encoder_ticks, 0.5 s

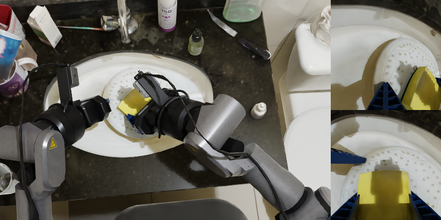R joints -27 -25 31 -107 147 -64 96, 418 16 -7, 44 53 -73, 68 -73 -13, 67. L joints -15 5 1 -111 -152 -81 -108, 436 97 -12, 52 -42 -75, 2 -86 50, 0. Camera 122 -19 990, 27 -3 -96, -9 -100 0
1741,1763,2402,826,3715,1322,3137,67,1881,2102,2062,790,323,1130,824,0

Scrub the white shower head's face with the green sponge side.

1773,1688,2340,890,3524,1403,3018,26,1890,2102,2059,793,321,1125,823,0
